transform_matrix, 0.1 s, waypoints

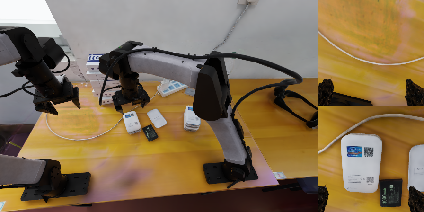R 253 61 105, 2 3 -100, 34 -94 -2, 85. L 226 291 152, -1 0 -100, 33 -94 0, 76. Camera -90 2 553, 62 -10 -78, -8 -99 6
right matrix: 0.941 0.337 0.018 0.253 0.337 -0.941 0.028 0.061 0.027 -0.020 -0.999 0.105; gripper: 0.085
left matrix: 0.944 0.331 -0.008 0.226 0.331 -0.944 -0.003 0.291 -0.009 0.000 -1.000 0.152; gripper: 0.076

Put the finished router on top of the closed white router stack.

right matrix: 0.954 0.299 -0.018 0.244 0.299 -0.954 -0.007 0.080 -0.020 0.001 -1.000 0.082; gripper: 0.086
left matrix: 0.953 0.304 -0.008 0.218 0.304 -0.953 -0.004 0.293 -0.009 0.001 -1.000 0.161
